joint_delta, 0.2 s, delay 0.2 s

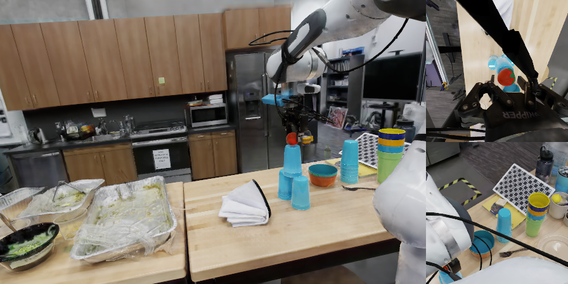R joints 3 -6 -11 -121 -2 116 86, 516 -70 265, 0 0 -100, 100 -5 0, 68. Camera -206 426 506, 94 -23 -26, -26 -96 -10

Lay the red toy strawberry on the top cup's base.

R499497501506500491505519
